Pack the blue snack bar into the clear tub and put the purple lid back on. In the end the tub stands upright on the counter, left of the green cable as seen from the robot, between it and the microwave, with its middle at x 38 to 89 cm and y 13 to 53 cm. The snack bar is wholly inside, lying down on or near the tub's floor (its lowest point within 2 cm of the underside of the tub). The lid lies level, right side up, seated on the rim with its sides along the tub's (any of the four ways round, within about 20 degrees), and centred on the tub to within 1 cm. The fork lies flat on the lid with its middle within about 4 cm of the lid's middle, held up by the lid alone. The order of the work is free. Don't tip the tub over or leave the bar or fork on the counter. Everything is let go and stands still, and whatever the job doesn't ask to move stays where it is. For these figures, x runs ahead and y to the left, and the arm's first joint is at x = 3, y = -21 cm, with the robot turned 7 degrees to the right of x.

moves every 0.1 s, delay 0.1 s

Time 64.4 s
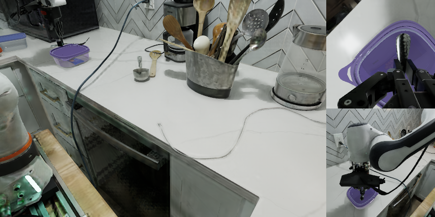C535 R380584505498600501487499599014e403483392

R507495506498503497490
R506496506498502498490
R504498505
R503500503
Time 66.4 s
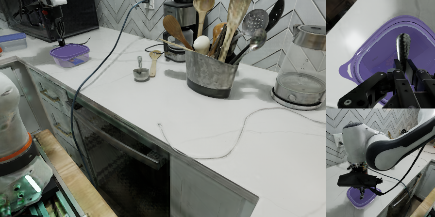C535 R381586505501600497489503599014e404484395

R498516504
R497513505
R497510505
R497508505
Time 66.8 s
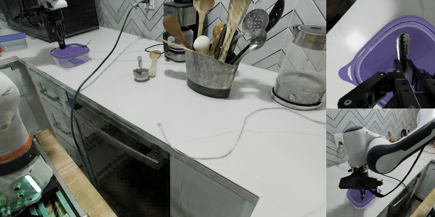C535 R381588505501600497489503599014e404485395

R498507505
R498507505
R498507504
R499505502
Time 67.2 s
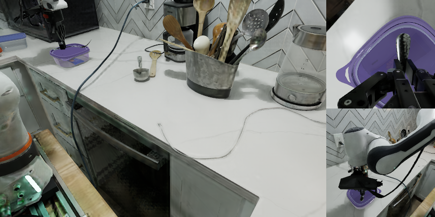C535 R381589506501600499489501599014e405485396

R499503501
hold
hold
hold
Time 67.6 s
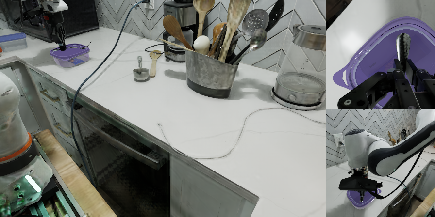C535 R381590506500600499489501599014e405485396

R500499500500500500522
R500499500500500500522
R500499500500500500521
R499499500500500500513
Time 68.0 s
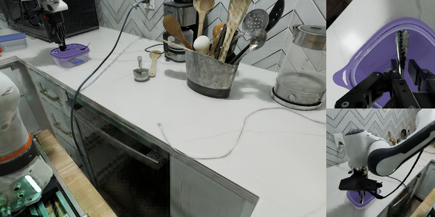C535 R381590506500600499489501599032e405485396

R499492500
R499485500
R498468497
R496453493
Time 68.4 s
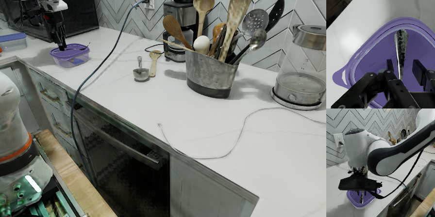C535 R381589507501600500489500599035e404484395

R490443485
R485438478
R484448476497498501500
R486460476497498501500
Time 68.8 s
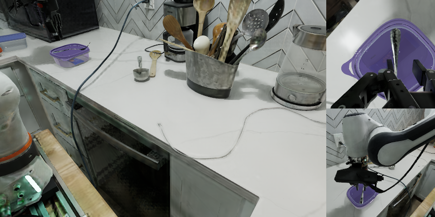C535 R378573505502600502491498600035e400482390

R491476481496498502500
R495488485496498502500
R497495489496498503500
R497498491496497503500
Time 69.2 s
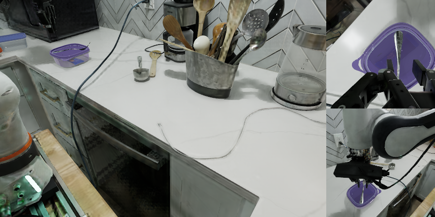C535 R377568503503600502491498600035e397480385

R497498491496497503500
R497498491496498503500
R498497493497498502500
R499496496
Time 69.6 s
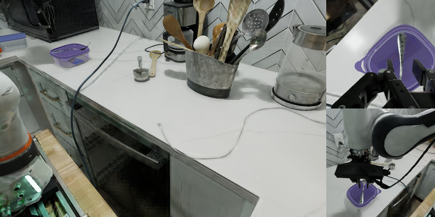C535 R376568501501600499489501599035e397480385

R499496498
R499497499
hold
hold
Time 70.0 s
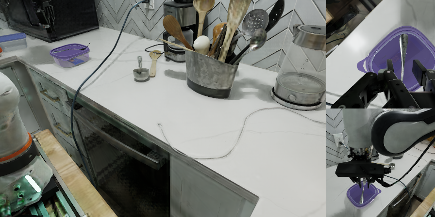C535 R376567500500600498488502599035e397480385

hold
hold
hold
hold
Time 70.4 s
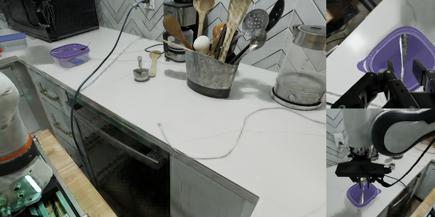C535 R376567500500600499488501599035e397480385

hold
hold
hold
hold
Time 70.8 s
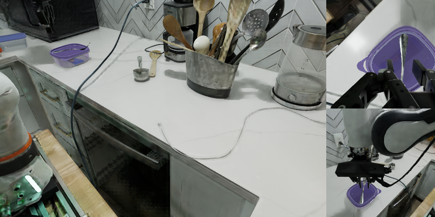C535 R376567500500600499488501599035e397480385

hold
hold
hold
hold
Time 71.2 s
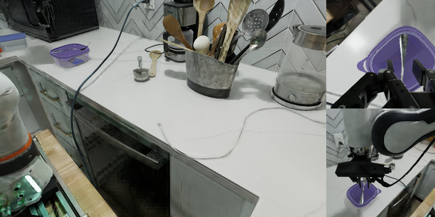C535 R376567500500600499488501599035e397480385

done
